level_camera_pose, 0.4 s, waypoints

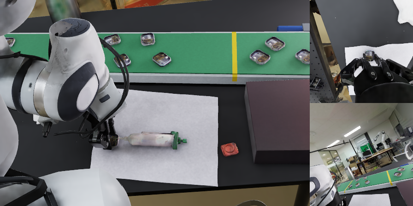R -190 730 513, -1 100 0, 13 0 99, 39. Camera 748, -8 76 64, 99 11 0
R452682378499600500513500599039

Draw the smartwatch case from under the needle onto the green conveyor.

R444681379500600500513500599000
